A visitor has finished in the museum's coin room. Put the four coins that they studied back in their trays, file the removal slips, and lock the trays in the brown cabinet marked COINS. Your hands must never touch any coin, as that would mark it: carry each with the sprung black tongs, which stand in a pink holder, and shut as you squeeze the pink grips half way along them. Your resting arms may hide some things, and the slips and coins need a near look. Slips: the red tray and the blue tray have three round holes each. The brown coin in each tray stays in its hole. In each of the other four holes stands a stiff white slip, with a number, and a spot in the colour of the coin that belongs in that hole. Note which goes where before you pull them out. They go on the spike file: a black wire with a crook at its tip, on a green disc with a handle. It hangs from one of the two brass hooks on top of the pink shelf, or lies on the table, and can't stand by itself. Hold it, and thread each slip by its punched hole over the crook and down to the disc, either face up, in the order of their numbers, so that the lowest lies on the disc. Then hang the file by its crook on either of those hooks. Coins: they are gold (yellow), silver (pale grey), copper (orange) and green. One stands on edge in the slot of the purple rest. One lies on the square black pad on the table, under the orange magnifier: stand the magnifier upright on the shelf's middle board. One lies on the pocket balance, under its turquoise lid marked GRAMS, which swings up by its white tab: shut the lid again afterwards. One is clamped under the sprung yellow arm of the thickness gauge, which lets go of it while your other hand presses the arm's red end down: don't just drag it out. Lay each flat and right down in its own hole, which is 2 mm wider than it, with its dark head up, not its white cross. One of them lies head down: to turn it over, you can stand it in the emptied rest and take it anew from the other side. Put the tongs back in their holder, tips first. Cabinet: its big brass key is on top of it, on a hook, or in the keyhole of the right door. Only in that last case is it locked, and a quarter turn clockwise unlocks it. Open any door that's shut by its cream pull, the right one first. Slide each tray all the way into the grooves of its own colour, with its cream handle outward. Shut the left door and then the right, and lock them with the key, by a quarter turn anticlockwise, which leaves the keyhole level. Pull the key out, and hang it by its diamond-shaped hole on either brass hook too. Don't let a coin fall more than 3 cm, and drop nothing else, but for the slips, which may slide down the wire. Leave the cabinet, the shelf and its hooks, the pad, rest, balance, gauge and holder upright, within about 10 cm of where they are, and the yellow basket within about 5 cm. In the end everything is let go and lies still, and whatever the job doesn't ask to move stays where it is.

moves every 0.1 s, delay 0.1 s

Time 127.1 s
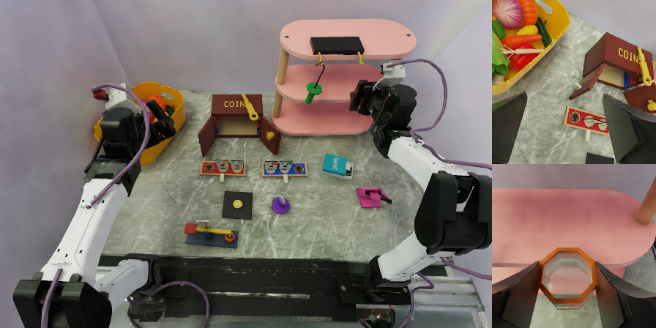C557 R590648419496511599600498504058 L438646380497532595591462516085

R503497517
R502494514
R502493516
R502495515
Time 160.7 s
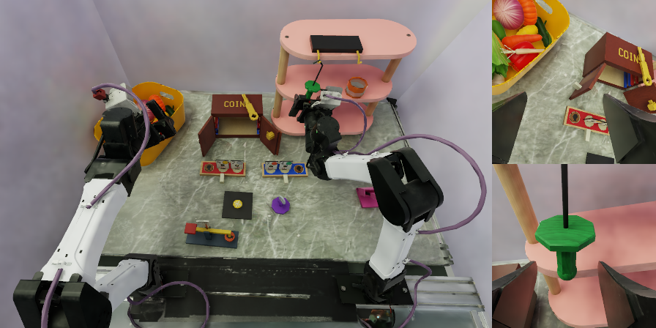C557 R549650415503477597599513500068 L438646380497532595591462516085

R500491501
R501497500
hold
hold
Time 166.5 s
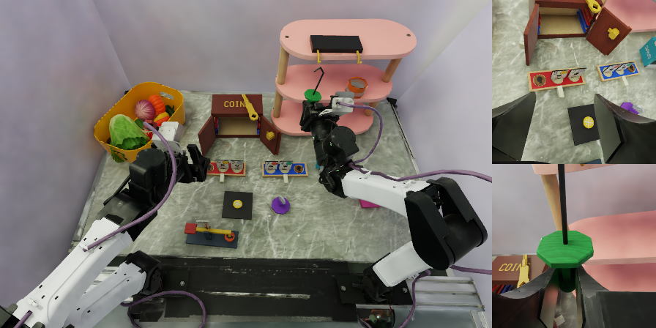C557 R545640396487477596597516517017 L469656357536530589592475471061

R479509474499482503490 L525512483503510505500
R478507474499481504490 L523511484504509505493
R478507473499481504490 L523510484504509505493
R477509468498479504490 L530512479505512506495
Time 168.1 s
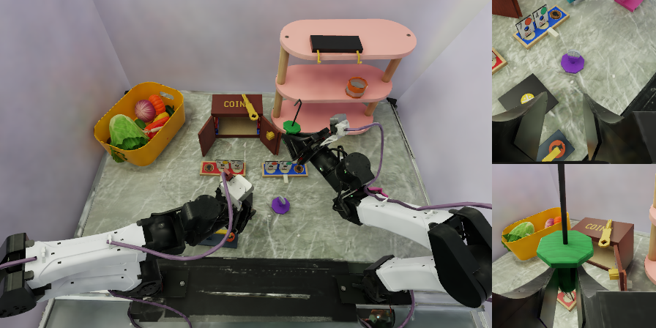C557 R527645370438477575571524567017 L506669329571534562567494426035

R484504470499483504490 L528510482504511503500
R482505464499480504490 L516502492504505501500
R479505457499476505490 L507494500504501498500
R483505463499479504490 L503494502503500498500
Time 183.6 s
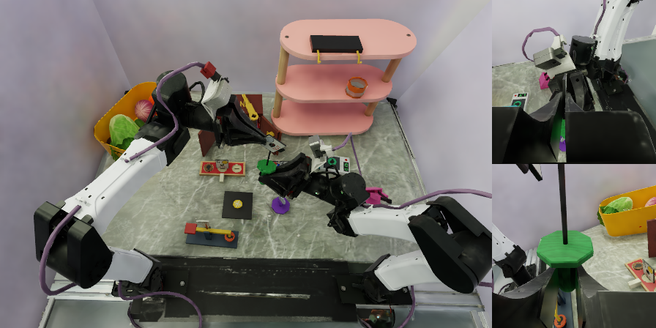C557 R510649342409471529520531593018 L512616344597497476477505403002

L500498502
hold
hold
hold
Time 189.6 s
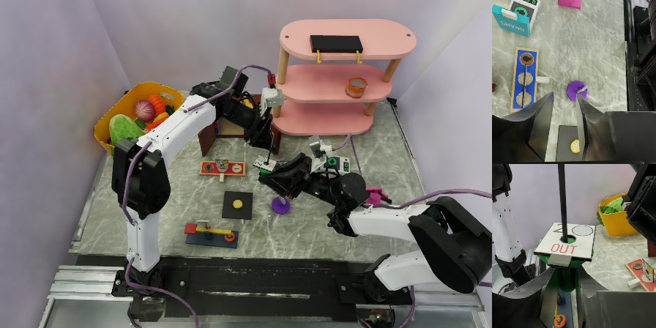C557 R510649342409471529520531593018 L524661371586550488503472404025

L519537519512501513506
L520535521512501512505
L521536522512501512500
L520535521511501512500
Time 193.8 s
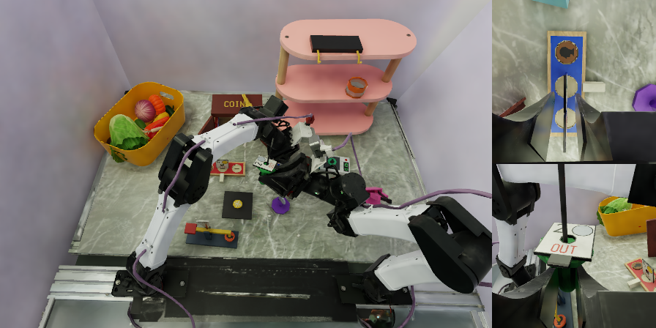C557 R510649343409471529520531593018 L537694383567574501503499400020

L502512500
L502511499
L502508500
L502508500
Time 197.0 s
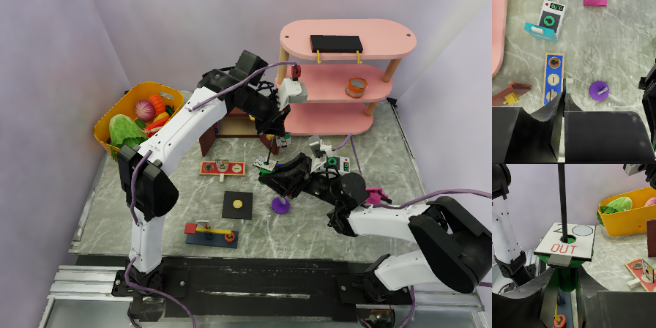C557 R510649343409471529520531593018 L527643372582557503507496400002

L476436472500499487499
L476431469501500484499
L476429466501501483499
L473424462500502479499
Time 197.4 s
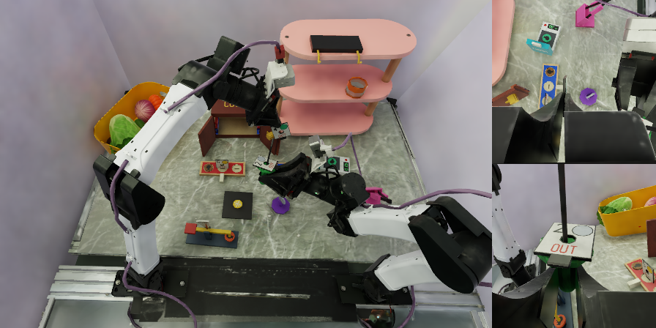C557 R510649343409471529520531593018 L523628366589546503507493401002

L476436469502501483499
L477432465503502481499
L478432460505504479499
L473431454504506476499
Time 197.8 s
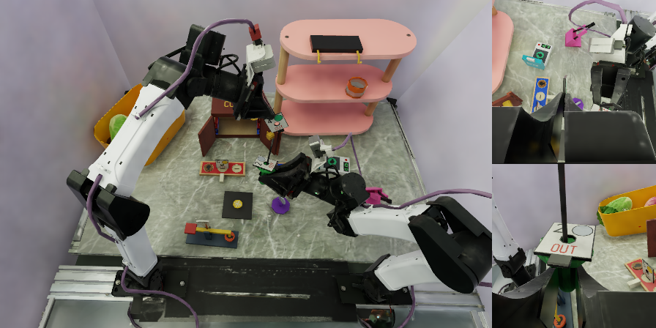C557 R510649343409471529520531593018 L517614359595531501505489401002

L476442462505505480499
L477446458508507480499
L480454456509509481499
L479466458507508483499
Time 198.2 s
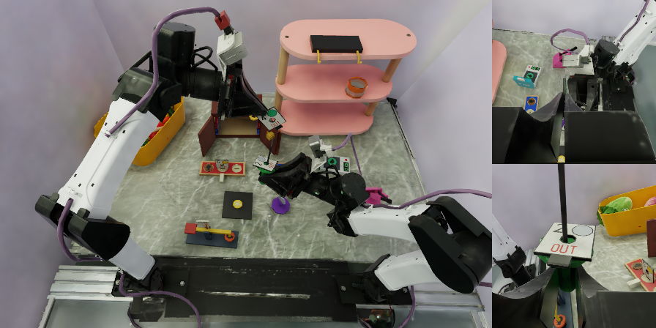C557 R510649343409471529520531593018 L511603350599514496498489401002

L480476456509510482499
L482485453512512481499
L486490459511511484499
L493497471513508487499
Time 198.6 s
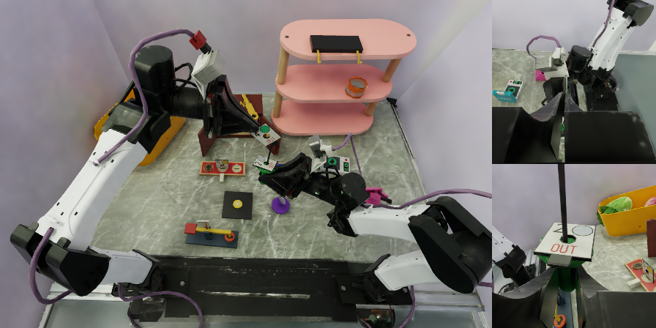C557 R510649343409471529520531593018 L507605338599500486486488402002

L499503482514506489499
L502517487512504491499
L504521491510503493499
L505515493511502493499
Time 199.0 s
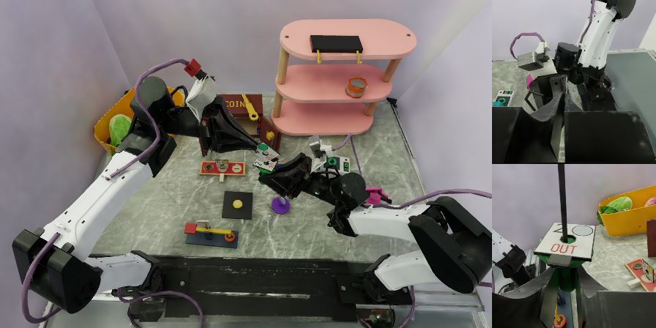C557 R510649343409471529520531593018 L507614335597494478478493403002

L505509495511501493499
L504508498509500494499
L503505501507499495499
L502499505505498496499
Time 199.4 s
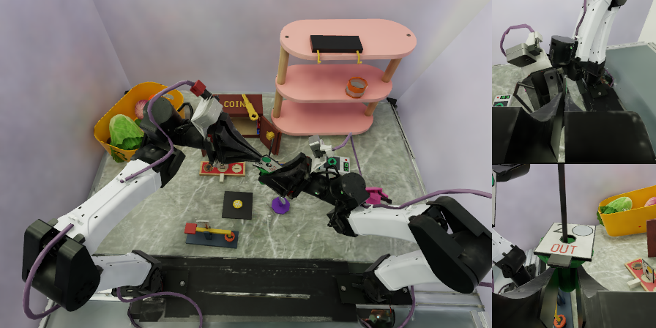C557 R510649343409471529520531593018 L509621334596492474474500404002

L501493507504498497499
L501491509503497497499
L500490509502497498499
L500487510503497497499
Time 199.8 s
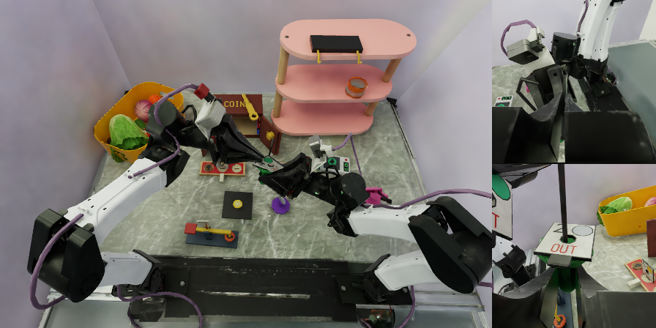C557 R510649343409471529520531593018 L511623336596492473473501404002

L499485510504497497499
L499482511504496497499
L498480507505496497499
L498479504505496496499
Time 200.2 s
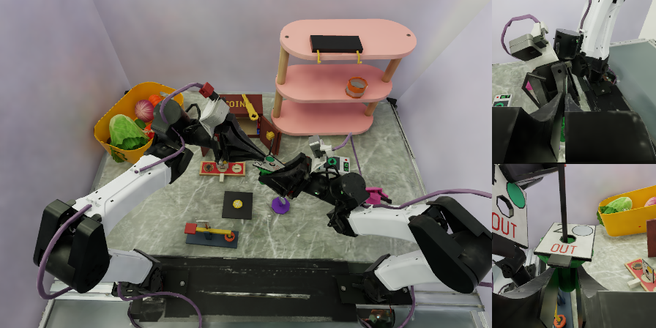C557 R510649343409471529520531593018 L512624338596492472472500404002

L497480503504496497499
L497482503504496497499
L497482503504496497499
L497482503504496497499
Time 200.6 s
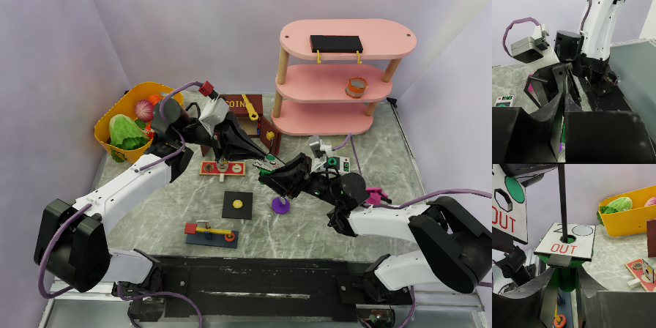C557 R510649343409471529520531593018 L512623338596492472472501404002

L497484503503496497499
L497488503502496498499
L498491502501497498499
L499493500
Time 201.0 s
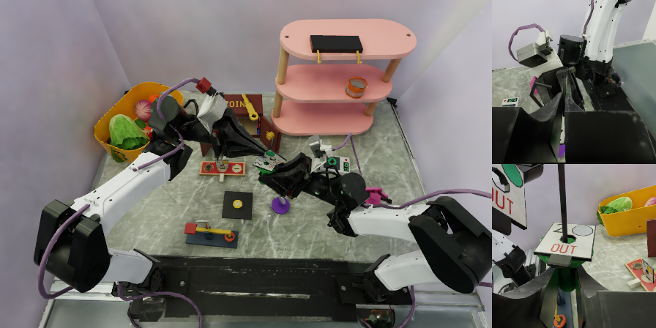C557 R510649343409471529520531593018 L511620339596491473474504404002

L499496499
hold
hold
hold
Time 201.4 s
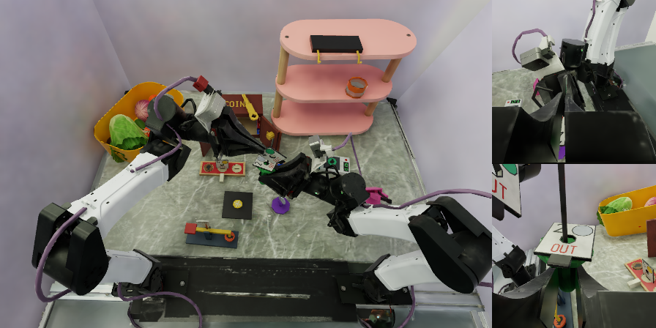C557 R510649343409471529520531593018 L511619339596490475475504403002

hold
hold
hold
L500502500
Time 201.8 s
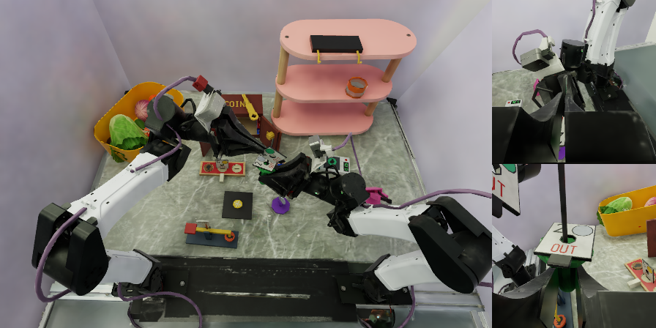C557 R510649343409471529520531593018 L511618339596490474475505403002

L500502500
L500503500
L499501503
L498499505499499500499
L497497507
L496495507
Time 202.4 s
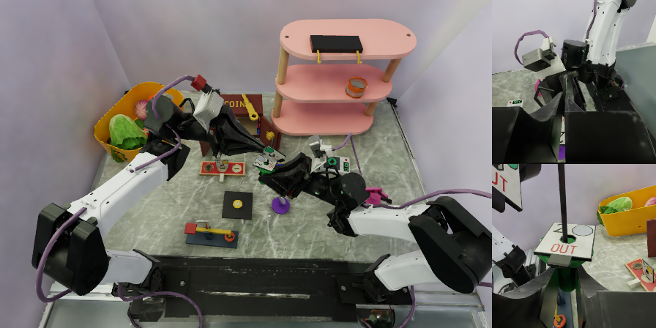C557 R510649343409471529520531593018 L510618340596490476476505403002

L498496506
L500497504
L502499503
L502500502
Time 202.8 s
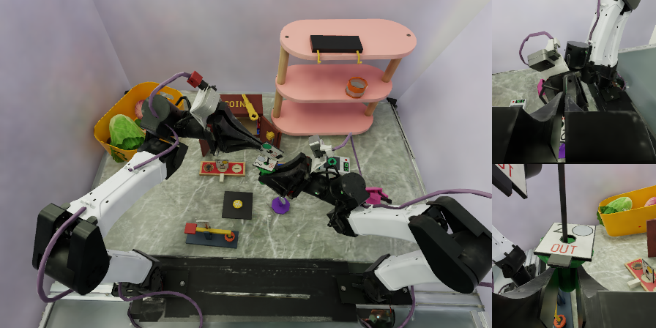C557 R510649343409471529520531593018 L509617341597489477477505403002

L502501502
L502501502
L501501502
hold
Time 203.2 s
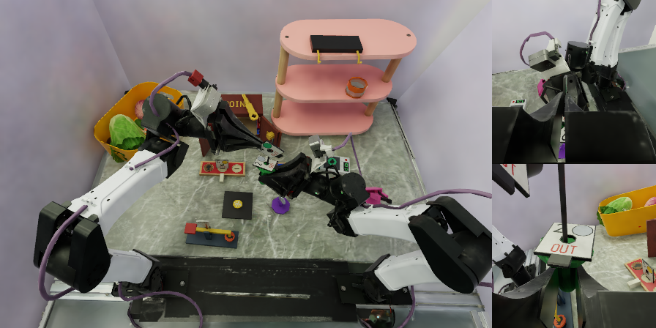C557 R510649343409471529520531593018 L510617342597489477477505403002

hold
hold
hold
hold
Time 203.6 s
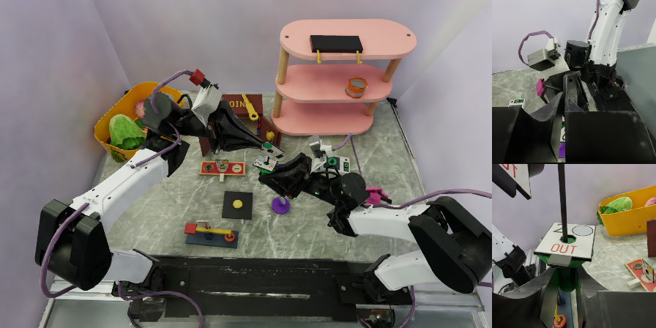C557 R510649343409471529520531593018 L510617342596490475476505403002

hold
L500498502500499499499
L501496504
L501495506
L502495508
L501497509
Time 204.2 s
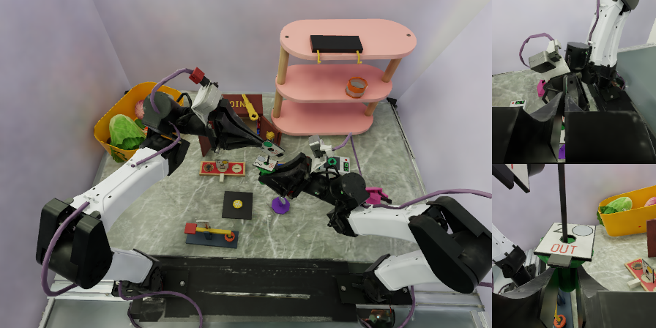C557 R510649343409471529520531593018 L510616342596489475476506403002

L501497509
L501497508
L501497507498498500499
L501498505
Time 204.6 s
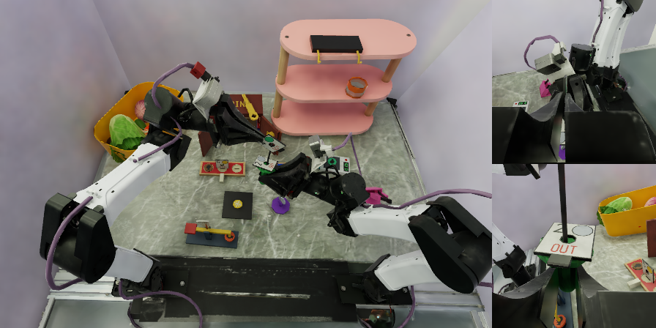C557 R510649343409471529520531593018 L510614344596489475476506403002

L500500504
L500501504
L500501504
L500501504
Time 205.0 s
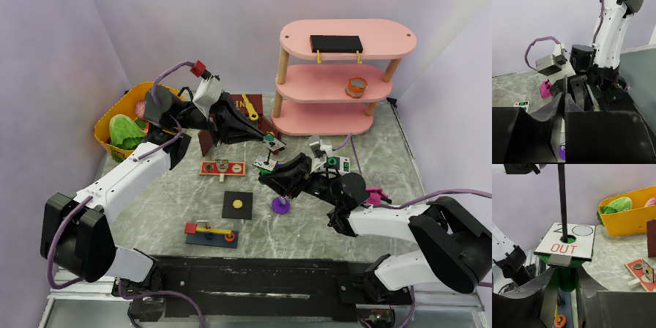C557 R510649343409471529520531593018 L510614344596489476476505403002

L500501504
L501501503
L501501503
L501501503
L501500502
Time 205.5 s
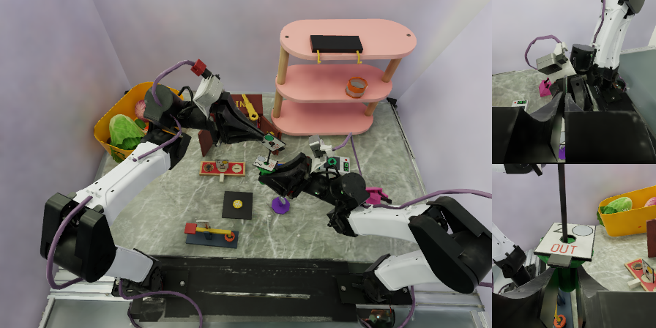C557 R510649343409471529520531593018 L510615345597489477477503403002

hold
hold
hold
hold
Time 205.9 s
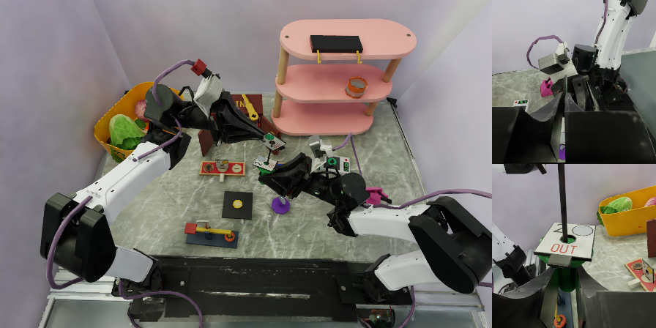C557 R510649343409471529520531593018 L511615346597489478478503403002

hold
L501498501497501501499
L501497503494500501499
L502497505491500502499
L502499506487500503499
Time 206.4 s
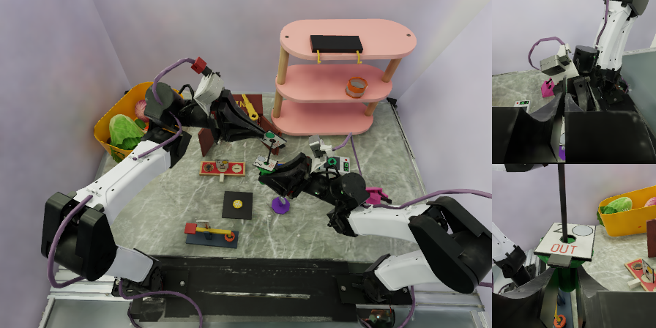C557 R510649343409471529520531593018 L511613346597489478478502403002

L501501507484500503499
L501502507483499503499
L500504507482499503499
L500504506481498504499
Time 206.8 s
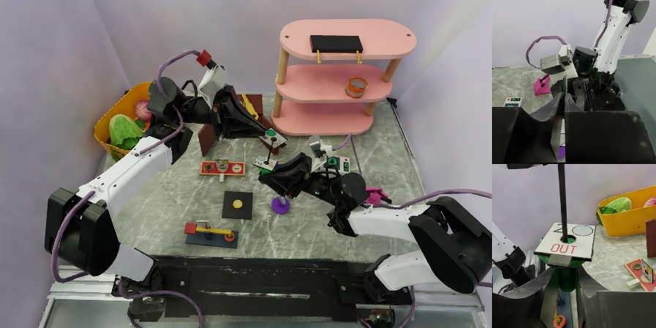C557 R510649343409471530520531593018 L512614348597489479478491403002

L500505506480498504499
L500506506479498504499
L499508506479498504499
L499509506479499504499
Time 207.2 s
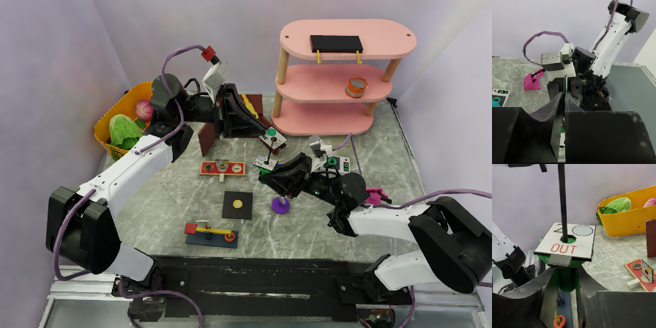C557 R510649343409471530520531593018 L512615350598490483481473406002

L499508505479499504499
L499507504479499504499
L499505504480499504499
L499504503480499503499
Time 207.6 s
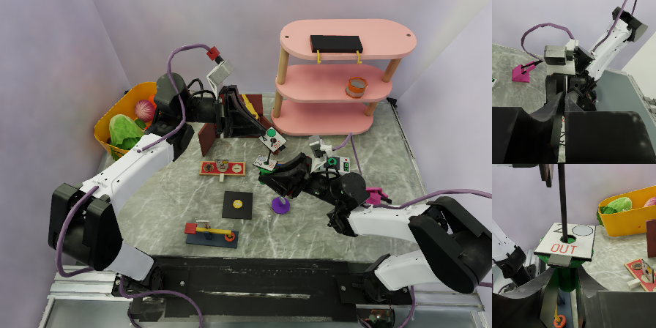C557 R510649343409471529520531593018 L512618351599492486484456412002

L499503502485500502499
L499502501489500502499
L499501500494501501499
L499500499496501501499
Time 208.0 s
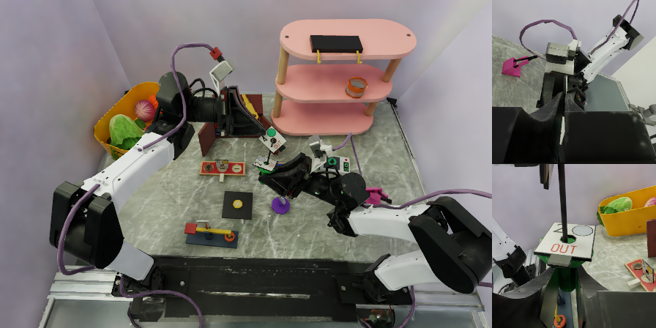C557 R510649343409471529520531593018 L512619352599493488486446417002

L498499498
L498499498
L498499498
L499499498
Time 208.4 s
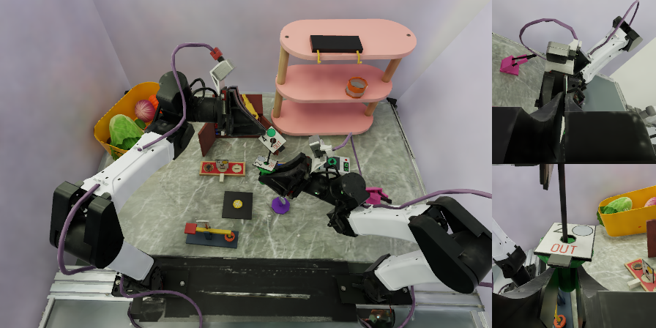C557 R510649343409471529520531593018 L512619353599493489487444418002

L500499498
L500500498
L500500498
hold
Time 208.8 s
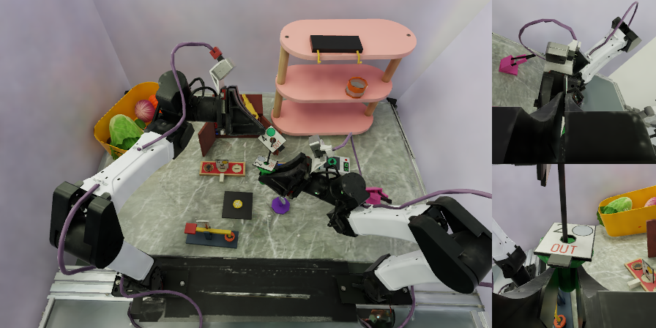C557 R510649343409471529520531593018 L512618352599493488486444418002

hold
hold
hold
hold
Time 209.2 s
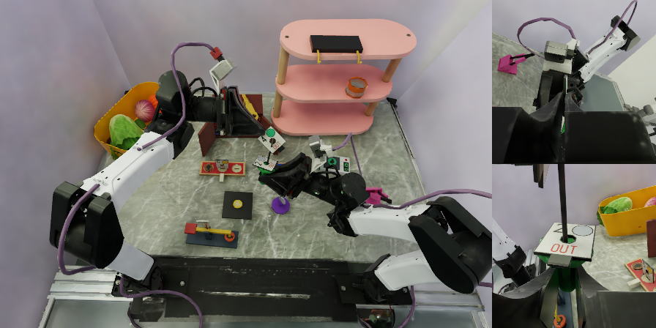C557 R510649343409471529520531593018 L512619352599493487486444418002

L500500500500500500517
L500500500500500500517
L500500500500500500515
hold
hold
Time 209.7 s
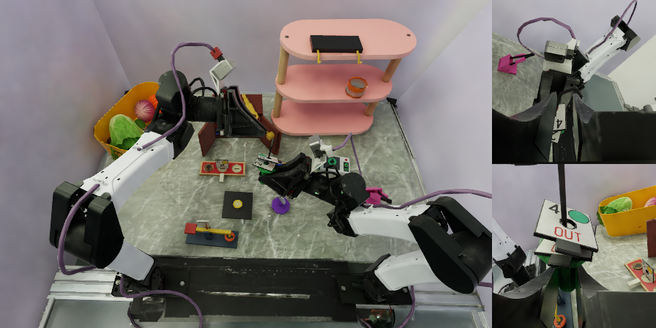C557 R510649343409471529520531593018 L512619352599493487486444418018

hold
hold
L487498504
L473495508
